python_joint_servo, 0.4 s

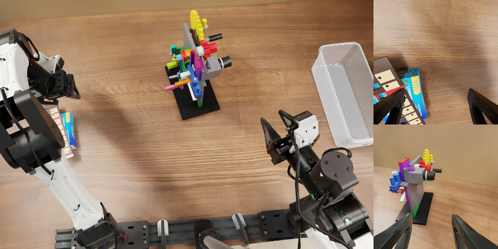R joints 19 8 18 -18 -1 0, 217 -169 240, 93 34 -14, 35 -94 -1, 45. L joints 22 125 106 -76 12 18, 385 369 94, 0 -23 -97, 9 -97 22, 69. Camera -41 47 891, 37 -2 -93, -8 -100 -1
right.servo_j([0.340, 0.140, 0.311, -0.311, -0.012, -0.008])
right.gripper.move(0.045)
left.servo_j([0.387, 2.177, 1.846, -1.319, 0.206, 0.313])
left.gripper.move(0.069)

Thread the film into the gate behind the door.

left.servo_j([0.418, 2.351, 2.078, -1.443, 0.041, 0.179])
left.gripper.move(0.070)
